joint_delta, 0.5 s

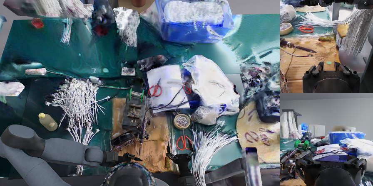R joints -124 69 31 134 11 17 11, 313 -228 157, 99 7 -10, 7 -100 -1, 103. L joints 151 43 -66 -123 -52 -4 0, 219 -35 22, -3 -79 -62, -100 4 0, 32. Camera 9 -24 1273, 46 -1 -89, -3 -100 0

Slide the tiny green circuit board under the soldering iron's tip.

L522539499519491494474498
